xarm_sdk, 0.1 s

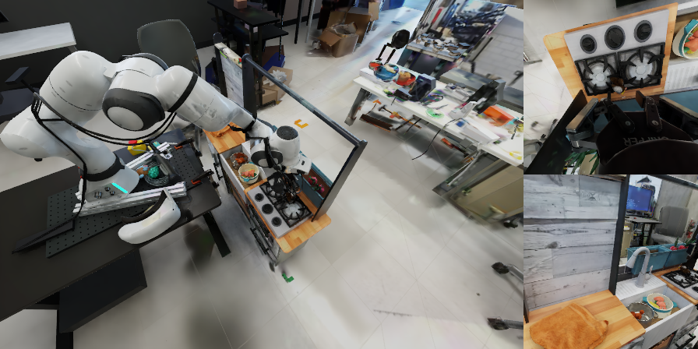R 658 -349 246, 13 -4 -99, 13 99 -2, 59. Camera 311 -704 995, 29 52 -81, 87 -49 -1
arm.set_servo_cartesian([657.7, -348.8, 245.8, -178.7, 7.7, 172.8])
arm.set_gripper_position(561)

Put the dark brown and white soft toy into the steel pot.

arm.set_servo_cartesian([662.0, -350.3, 243.0, -179.7, 7.5, 172.5])
arm.set_gripper_position(562)
